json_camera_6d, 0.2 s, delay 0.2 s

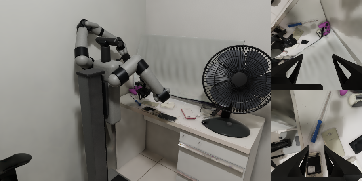R 54 62 1691, -22 72 66, 76 -30 58, 44. L -46 -210 1696, 34 64 69, -31 -62 72, 89. Camera 715, 0 -94 -34
{"right": {"position": [0.054, 0.062, 1.691], "rotation": [-0.610, -0.632, 0.478, 0.761, -0.297, 0.577], "gripper": 0.044}, "left": {"position": [-0.046, -0.210, 1.696], "rotation": [-0.889, 0.458, 0.011, -0.310, -0.620, 0.721], "gripper": 0.089}}

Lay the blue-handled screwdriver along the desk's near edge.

{"right": {"position": [0.038, 0.064, 1.712], "rotation": [-0.512, -0.679, 0.527, 0.831, -0.235, 0.504], "gripper": 0.045}, "left": {"position": [-0.046, -0.210, 1.696], "rotation": [-0.889, 0.458, 0.011, -0.310, -0.620, 0.721], "gripper": 0.089}}
